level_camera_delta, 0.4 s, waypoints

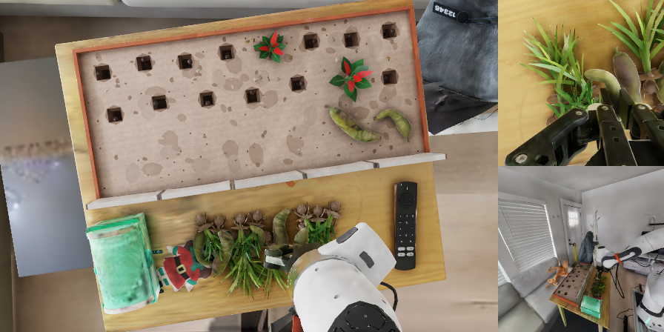R 116 720 -180, 0 100 0, -100 0 9, 13. Camera 777, 5 100 -6, 100 -5 0

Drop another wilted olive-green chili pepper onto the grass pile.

R499503507500498500487
